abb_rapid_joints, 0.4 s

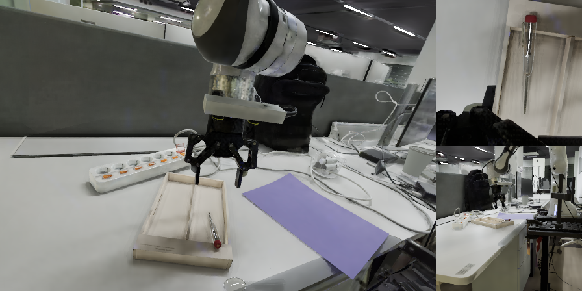R joints 1 8 11 -143 9 141 23, 401 107 118, -22 7 -97, 32 95 0, 84. Camera 67 318 359, 80 -47 -36, -44 -88 17
MoveAbsJ [0.9,8.5,11.3,-143.4,8.9,140.5,22.9], vmax, fine, tool0;
g_MoveTo 84.3;

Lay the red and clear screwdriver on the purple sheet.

MoveAbsJ [1.7,14.5,11.7,-146.8,9.2,150.1,22.9], vmax, fine, tool0;
g_MoveTo 28.2;
